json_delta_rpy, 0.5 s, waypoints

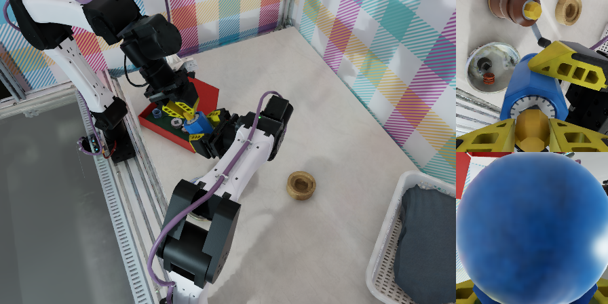R 193 56 229, -51 79 -34, -83 -56 -5, 50. L 174 81 274, 35 -44 -82, 66 -51 55, 22. Camera 46 -413 865, 23 50 -83, 91 -42 0

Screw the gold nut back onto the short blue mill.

{"right": {"rotation": {"roll": 0.1, "pitch": 0.1, "yaw": -0.1}, "grip": 0.41}, "left": {"position": {"x": 1.3, "y": 0.1, "z": -2.1}, "rotation": {"roll": 32.0, "pitch": -13.9, "yaw": -57.4}, "grip": 0.17}}
